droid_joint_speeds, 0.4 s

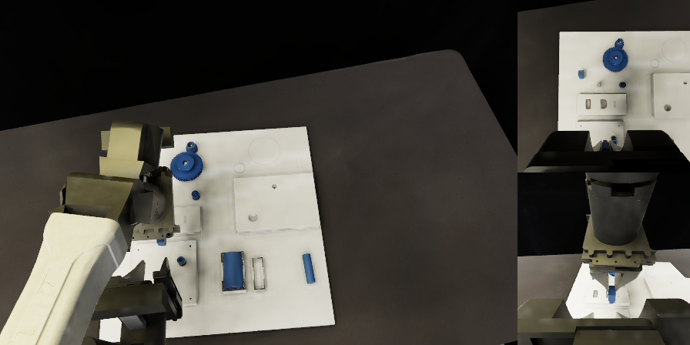R joints 63 121 77 11 68 30, 353 115 91, 97 -14 -21, -14 -99 1, 33. L joints -22 113 99 -53 -4 -10, 402 96 105, 38 -7 -92, -18 -98 0, 9. Camera 146 -1 754, 44 -11 -89, -25 -97 -1

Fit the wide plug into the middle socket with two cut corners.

[-0.02, -0.49, -0.58, 0.09, -0.02, 0.01, 0.55, 0.00, 0.13, 0.16, -0.09, -0.03, 0.01, 1.00]
